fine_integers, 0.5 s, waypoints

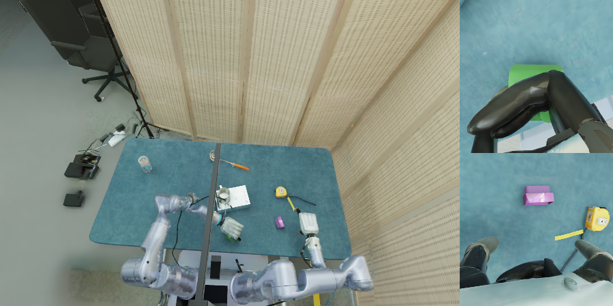R 320 -378 132, 25 23 -94, 92 24 30, 95, tips -10 75 130, -26 159 134, -26 76 91, -40 74 78, -56 68 70. L 260 -56 40, 1 0 -100, -47 -88 0, 61, tips -2 84 125, 14 142 142, 25 76 98, 36 77 77, 51 74 68. Camera -89 -42 1340, 55 2 -84, 7 -100 2
32019,-37827,13199,18208,24278,5153,9497,-967,7516,12968,-2601,15898,13439,-2569,7649,9059,-4016,7354,7762,-5576,6789,7029,26038,-5645,4037,-30458,7562,-101,6083,-207,8415,12500,1422,14230,14230,2488,7610,9756,3557,7706,7705,5101,7409,6758

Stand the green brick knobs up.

32019,-37827,13199,18208,24278,5154,9500,-967,7516,12967,-2601,15901,13438,-2569,7649,9058,-4016,7355,7762,-5576,6789,7029,26038,-5645,2637,-30456,7658,-96,8714,-120,7831,12893,1329,15044,14139,2488,7610,9755,3557,7706,7705,5101,7409,6757
